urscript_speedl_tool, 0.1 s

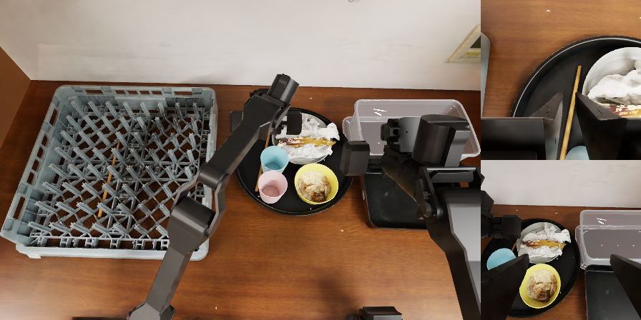R 278 528 294, -1 65 76, 100 1 1, 86. L 64 712 464, 3 87 49, 100 -2 -2, 14. Camera 805, -1 90 44, 100 1 0

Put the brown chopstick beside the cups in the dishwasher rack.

speedl(in_tool([0.000, 0.000, 0.000, 0.00, 0.00, 0.00]), a=5) # right
rq_move(0) # right
speedl(in_tool([-0.002, -0.003, 0.007, -0.02, 0.02, 0.01]), a=5) # left
rq_move(215) # left
